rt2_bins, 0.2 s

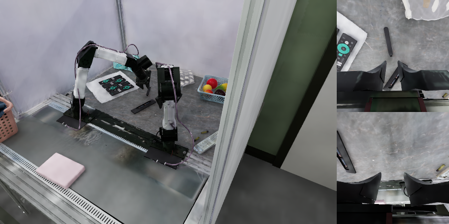R 208 -190 89, 16 -4 -99, -17 -98 1, 69. L 364 42 79, 57 0 -82, 18 -98 12, 38. Camera -712 -644 902, 70 33 -64, 43 -90 0

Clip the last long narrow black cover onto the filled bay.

0 128 128 128 128 128 128 54 145 130 122 130 144 140 146
